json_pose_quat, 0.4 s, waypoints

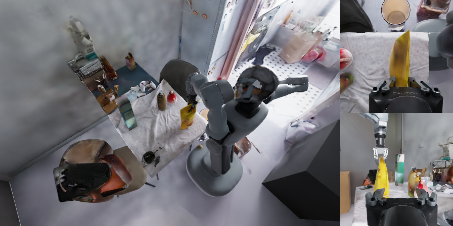R 276 -228 199, 41 91 0, 91 -41 0, 79. L 306 105 239, 0 0 -100, -100 6 0, 29. Camera -98 659 1201, 41 -35 -84, -65 -76 0
{"right": {"position": [0.276, -0.228, 0.199], "rotation": [0.383, -0.594, -0.384, -0.594], "gripper": 0.079}, "left": {"position": [0.306, 0.105, 0.239], "rotation": [0.002, 0.685, -0.729, -0.001], "gripper": 0.029}}

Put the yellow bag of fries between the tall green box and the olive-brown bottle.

{"right": {"rotation": [0.383, -0.595, -0.383, -0.594], "gripper": 0.080}, "left": {"position": [0.307, 0.104, 0.259], "rotation": [-0.001, 0.684, -0.729, 0.002], "gripper": 0.000}}
